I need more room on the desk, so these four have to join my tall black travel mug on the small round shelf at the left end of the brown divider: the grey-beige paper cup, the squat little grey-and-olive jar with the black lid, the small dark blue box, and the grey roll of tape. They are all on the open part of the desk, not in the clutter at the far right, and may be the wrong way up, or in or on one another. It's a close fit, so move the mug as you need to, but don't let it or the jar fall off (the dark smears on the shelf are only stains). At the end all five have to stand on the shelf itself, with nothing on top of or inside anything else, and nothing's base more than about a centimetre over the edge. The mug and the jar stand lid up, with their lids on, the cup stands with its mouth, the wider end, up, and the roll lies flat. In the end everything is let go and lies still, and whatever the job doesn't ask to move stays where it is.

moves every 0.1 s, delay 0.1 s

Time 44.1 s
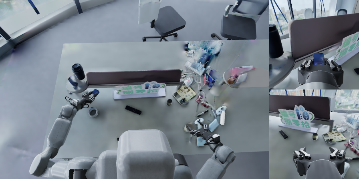C564 R612798320468559574592500540090e580776195 L421803386545546576586499449035e375756243

L463498518501493501490
L474498512501495500490
L475499512500495500490
L470498515500495500490
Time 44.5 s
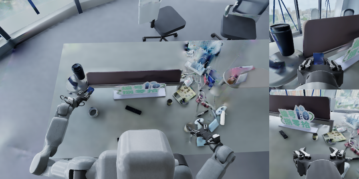C564 R612798320468559574592500540090e580776195 L410802391539546580590500456035e375756245

L465498517500494500490
L476500512500495500490
L477499512500495500490
L471499514500495500490
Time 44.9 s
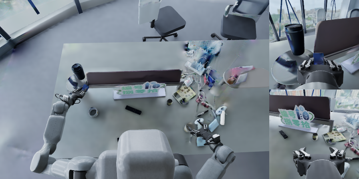C564 R612798320468559574592500540090e580776195 L399802396534546582593500462035e375756248

L464498517500494500490
L475500512500495500490
L479496512500495500490
L474492515500494500490
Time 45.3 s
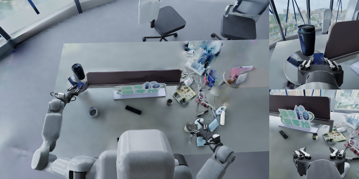C564 R612798320468559574592500540090e580776195 L388800401528546584595499469035e375756252

L468487519500493501490
L478492513500495501490
L477482517500494500490
L469473524500492500490
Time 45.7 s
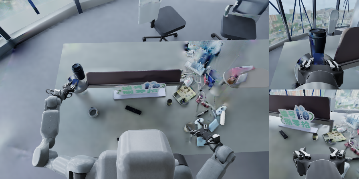C564 R612798320468559574592500540090e580776195 L378795407521547586597499476035e376754258

L462459530501490500490
L464461529500490500490
L480477518501494500490e499489516
L493493506e498493504
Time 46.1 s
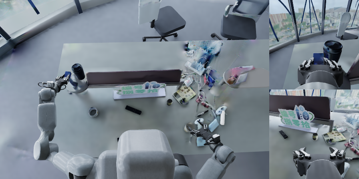C564 R612798320468559574592500540090e580776195 L365780418511545589599499488035e376752265

L498505499
L498502500
L498502500
L498501500
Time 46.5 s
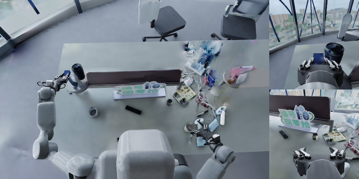C564 R612798320468559574592500540090e580776195 L365781418511545588599500488035e376751267

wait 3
L501513508
L502525516
L506532518
L504532515
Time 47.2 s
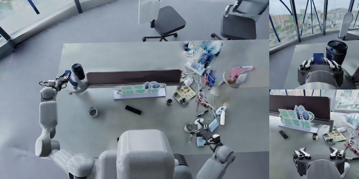C564 R612798320468559574592500540090e580776195 L366789422510545589599500488035e379752271

L501533514
L502527509
L502523506
L501521505
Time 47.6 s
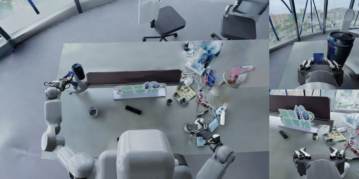C564 R612798320468559574592500540090e580776195 L365799427510545589599500489035e384754277

L503522503
L502519501
L501513501
L502510501
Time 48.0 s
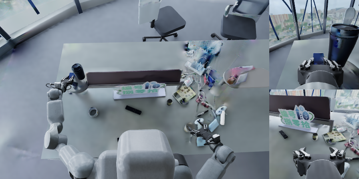C564 R612798320468559574592500540090e580776195 L365807427510545589599500489035e386755279

L503506501499501500522
L503503501499501500522
L504502500500500500516
L504501501500500500505
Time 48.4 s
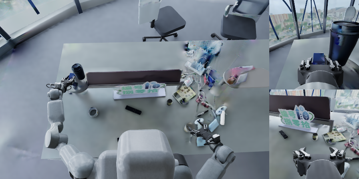C564 R612798320468559574592500540090e580776195 L365808427510546588599501489055e387755280

L504501500
L503501500
L503501500
L502497493
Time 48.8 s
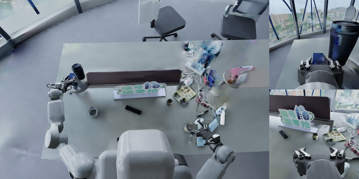C564 R612798320468559574592500540090e580776195 L366808427510546588599500489056e386756278

L500493485
L494487475
L494483470
L497486476
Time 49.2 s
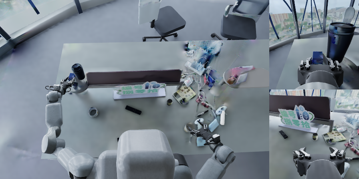C564 R612798320468559574592500540090e580776195 L365804419510546588599500489056e381756269

L499479471500501500507
L497471460500500500507
L492462456501500501518
L498460459501501501515
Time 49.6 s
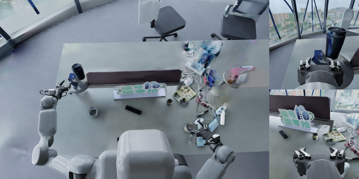C564 R612798320468559574592500540090e580776195 L362793404510546588599499489066e373750253

L499460460500501501523e474460456
L498460459500501501516e475448457
L500477476500501502510
L504496493
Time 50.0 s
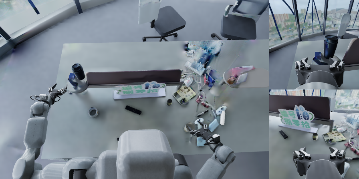C564 R612798320468559574592500540090e580776195 L361779390510545589599500489088e365738238

L503503499
hold
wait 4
L506509497500502500500e501504498
L523532488500507500500e506516492
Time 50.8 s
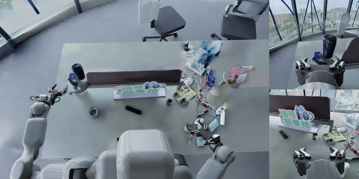C564 R612798320468559574592500540090e580776195 L362780390511545588599501488088e366739235

L545563472500513500500e514531482
L560586452499516499500e521541470
L565595431497518499500e527541458
L562591416496518500500e530535451
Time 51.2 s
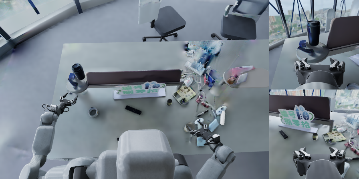C564 R612798320468559574592500540090e580776195 L385811372530546583594502465088e373750225

L553578411496516500500e530525449
L541559420496513500500e526515455
L523534447497508500500e517507471
L507510480e507502488
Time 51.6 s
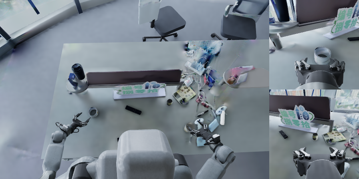C564 R612798320468559574592500540090e580776195 L403837341545551573585500448088e382759210

L500499499
L500498502
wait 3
L508503513504500498500
L516508525507500496500
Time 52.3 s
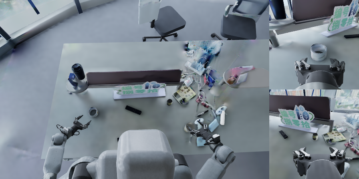C564 R612798320468559574592500540090e580776195 L404837342546548574585501447088e385761210

L515511523505500496500
L512511521504499497500
L512511524505499497500
L513511521504500497500
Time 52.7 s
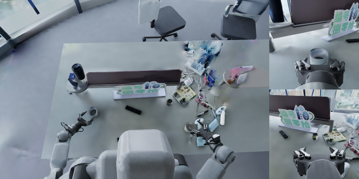C564 R612798320468559574592500540090e580776195 L411841352548539578585501447088e390769216

L509509517503500497500
L505506513503499498500
L505507509
L501504505500500500474
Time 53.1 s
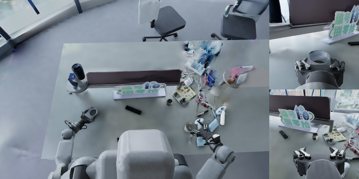C564 R612798320468559574592500540090e580776195 L414844358549535580585500447088e393774222

L499501502500500500474
L498501500500500500480
L499501500500500500480
L499501500500500500480
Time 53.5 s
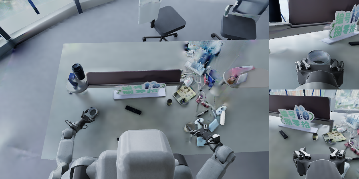C564 R612798320468559574592500540090e580776195 L414844358549535580585500447083e394775222

L499493500
L499486500
L499474500
L499467500
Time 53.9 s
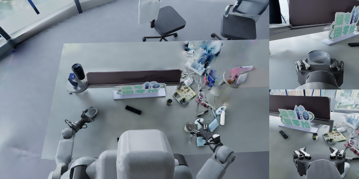C564 R612798320468559574592500540090e580776195 L414839358549535580585500447084e392773220

L500459500
L500453501
L501469501
L501488500
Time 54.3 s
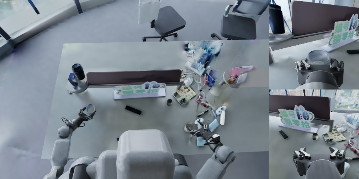C564 R612798320468559574592500540090e580776195 L414823359550534580585501447084e388768217

L500501498
hold
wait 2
L491491513500497500490e496498507
L469466542500492500490e485492524
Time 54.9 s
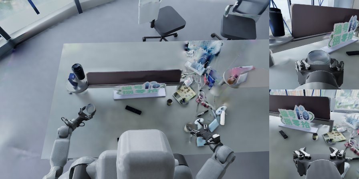C564 R612798320468559574592500540090e580776195 L413824359548535580586499449084e385766220

L445432572501487500490e473482543
L430409580502484501490e468473550
L436412565502485502490e472470542
L457439539501490501490e482478526
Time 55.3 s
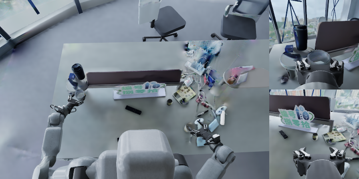C564 R612798320468559574592500540090e580776195 L388792387530535589595500468084e377760232

L483475515500496500490e493490511
L497498502
L501503499
hold
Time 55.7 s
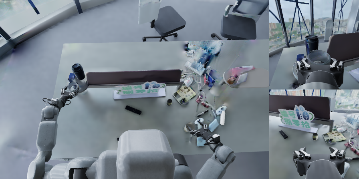C564 R612798320468559574592500540090e580776195 L384786391527535590596500472084e374756238

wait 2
L504506513
L508512527
L509514531
L508517529
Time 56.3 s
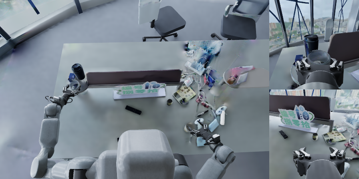C564 R612798320468559574592500540090e580776195 L386790399527535590596500471084e377759244

L507521528
L506517520
L503517513
L501519510
